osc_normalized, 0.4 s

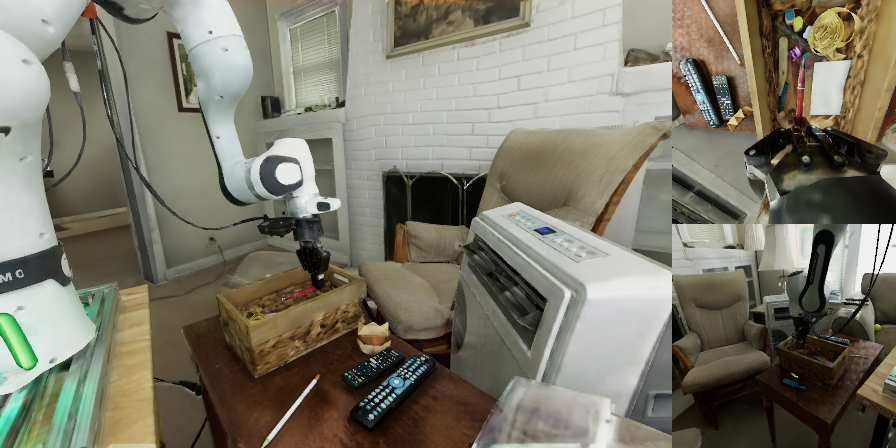R 483 127 115, 4 -16 -99, -8 98 -16, 8. Camera 177 -549 452, 46 85 -25, 87 -49 -7

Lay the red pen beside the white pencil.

[0.005, 0.000, 0.005, 0.004, -0.005, -0.002, 1.00]
